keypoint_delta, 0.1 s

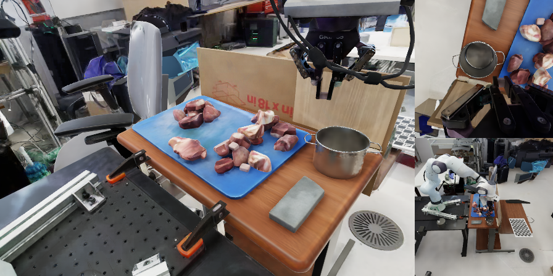R 202 206 446, 0 100 -1, -88 0 47, 16. Camera 358, -6 54 84, 99 11 0

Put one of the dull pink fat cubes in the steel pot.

R523512479503501496497501504
